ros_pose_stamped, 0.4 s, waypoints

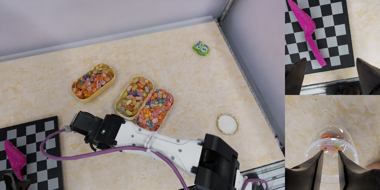R 274 85 51, 18 26 -95, 82 -57 0, 24. L 200 349 197, 62 -11 -78, -16 -99 1, 85. Camera 152 0 740, 36 -10 -93, -24 -97 1
right_pose: {position: {x: 0.2739, y: 0.0848, z: 0.0506}, orientation: {x: -0.875, y: -0.458, z: -0.140, w: 0.072}}
right_gripper: {position: 0.0244}
left_pose: {position: {x: 0.2000, y: 0.3493, z: 0.1968}, orientation: {x: 0.941, y: -0.075, z: 0.330, w: 0.031}}
left_gripper: {position: 0.0850}

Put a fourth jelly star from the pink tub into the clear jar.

right_pose: {position: {x: 0.2761, y: 0.0816, z: 0.1213}, orientation: {x: -0.874, y: -0.458, z: -0.141, w: 0.075}}
left_pose: {position: {x: 0.1999, y: 0.3490, z: 0.1965}, orientation: {x: 0.941, y: -0.075, z: 0.329, w: 0.032}}
left_gripper: {position: 0.0857}
